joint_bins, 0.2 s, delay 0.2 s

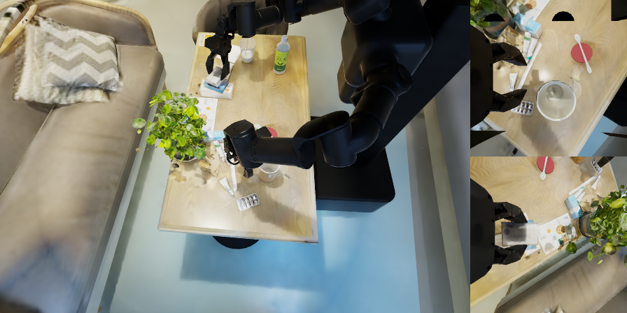R joints -54 -26 49 -90 15 75 74, 564 -118 118, 16 29 -94, 88 -47 1, 61. L joints 56 123 29 -91 -2 -30 -49, 416 345 95, 3 -9 -100, -55 83 -9, 68. Camera 403 828 1114, 4 -46 -89, -100 -7 -1

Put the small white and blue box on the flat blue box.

129 128 128 128 128 128 128 132 131 127 125 136 107 115 139 160
